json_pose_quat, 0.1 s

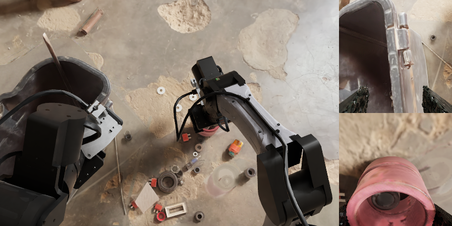R 353 -171 45, 0 0 -100, 12 -99 0, 69. L 293 127 346, 57 -1 -82, -68 -56 -47, 53. Camera 130 -11 877, 31 -6 -95, -20 -98 0
{"right": {"position": [0.353, -0.171, 0.045], "rotation": [0.000, 0.998, 0.060, 0.002], "gripper": 0.069}, "left": {"position": [0.293, 0.127, 0.346], "rotation": [0.135, -0.842, 0.449, -0.268], "gripper": 0.053}}

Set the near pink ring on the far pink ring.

{"right": {"position": [0.349, -0.172, 0.046], "rotation": [0.000, 0.998, 0.060, -0.002], "gripper": 0.088}, "left": {"gripper": 0.054}}
